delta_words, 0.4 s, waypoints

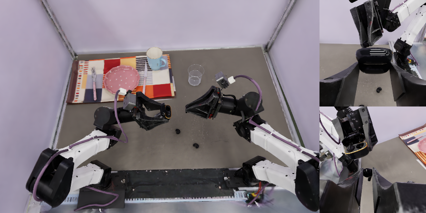R 77 664 376, -98 -16 14, 7 37 93, 17. L -15 663 354, 97 -25 3, 2 -2 -100, 54. Camera 951, -4 87 50, 100 5 0

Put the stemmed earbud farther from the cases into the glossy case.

R left 6 up 34 near 9 tipaway 16 ccw 3 tipleft 3 close 6 L close 41
